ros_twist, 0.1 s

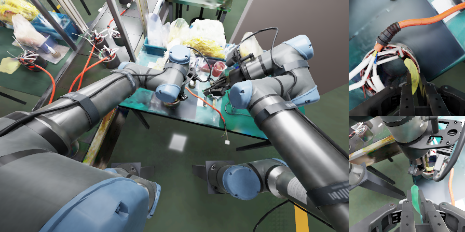R 367 -154 262, -1 69 -72, 86 -37 -36, 13. L 421 -27 110, 0 0 -100, -76 -65 0, 15. Camera 76 0 751, 35 -1 -94, -2 -100 1

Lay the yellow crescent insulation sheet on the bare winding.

right_twist: {linear: {x: 0.000, y: 0.000, z: 0.000}, angular: {x: 0.00, y: 0.00, z: 0.00}}
right_gripper: {position: 0.000}
left_twist: {linear: {x: 0.003, y: -0.003, z: -0.008}, angular: {x: 0.00, y: 0.00, z: 0.00}}
left_gripper: {position: 0.000}
